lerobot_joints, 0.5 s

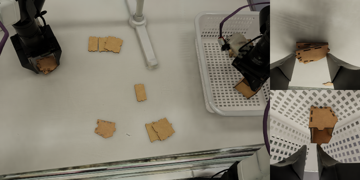R joints -13 109 84 -70 5 -58, 295 -419 84, -12 -6 -99, 71 -70 -4, 22. L joints -10 126 95 -59 0 -37, 383 218 17, 0 0 -100, 46 -89 0, 63. Camera 21 5 719, 37 -9 -93, -2 -100 9
{"right_j1.pos": -13.0, "right_j2.pos": 109.0, "right_j3.pos": 83.5, "right_j4.pos": -69.6, "right_j5.pos": 5.1, "right_j6.pos": -58.1, "right_grip.pos": 25, "left_j1.pos": -9.9, "left_j2.pos": 126.4, "left_j3.pos": 95.2, "left_j4.pos": -58.5, "left_j5.pos": 0.2, "left_j6.pos": -36.9, "left_grip.pos": 73}

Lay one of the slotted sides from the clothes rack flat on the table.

{"right_j1.pos": -12.8, "right_j2.pos": 106.9, "right_j3.pos": 84.4, "right_j4.pos": -70.3, "right_j5.pos": 5.1, "right_j6.pos": -57.9, "right_grip.pos": 26, "left_j1.pos": -9.9, "left_j2.pos": 126.3, "left_j3.pos": 95.1, "left_j4.pos": -58.4, "left_j5.pos": 0.2, "left_j6.pos": -36.9, "left_grip.pos": 72}
